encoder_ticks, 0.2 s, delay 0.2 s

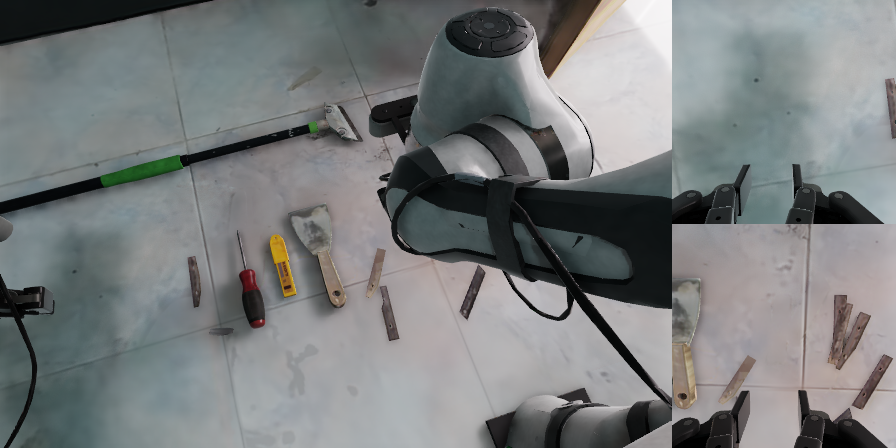R joints 7 -14 8 -155 4 140 11, 382 -200 144, 0 0 -100, 3 -100 0, 44. L joints -29 -26 46 -160 28 145 2, 392 378 150, 13 -2 -99, -17 -99 0, 38. Camera 148 -5 755, 38 -10 -92, -28 -96 -1
2132,1884,2142,284,2094,3643,2170,44,1714,1756,2567,233,2363,3695,2069,38

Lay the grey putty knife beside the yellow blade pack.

2137,1887,2141,284,2095,3644,2171,44,1714,1756,2567,233,2363,3695,2069,38
